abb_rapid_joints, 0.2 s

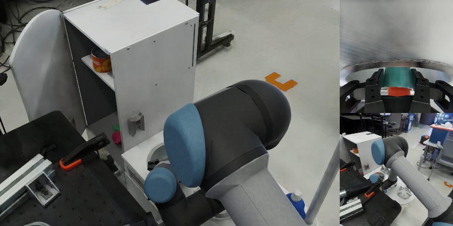R joints -182 -21 99 -208 -121 -149, 690 -20 -5, 53 -53 -66, 71 71 0, 43. Camera 118 403 914, 58 -41 -70, -58 -81 0
MoveAbsJ [-182.3,-20.5,98.6,-208.0,-120.9,-148.6], vmax, fine, tool0;
g_MoveTo 42.6;

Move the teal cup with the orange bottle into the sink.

MoveAbsJ [-182.3,-20.3,98.6,-208.2,-120.9,-148.7], vmax, fine, tool0;
g_MoveTo 65.7;
